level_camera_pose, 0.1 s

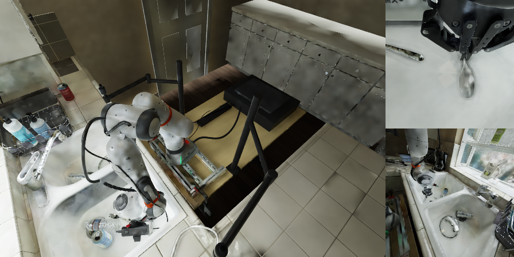R -237 1148 285, 19 98 5, 98 -19 2, 6. Camera 918, 0 77 64, 100 0 0
R441787321519598505598481502006

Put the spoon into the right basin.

R441778323519598505598481502000
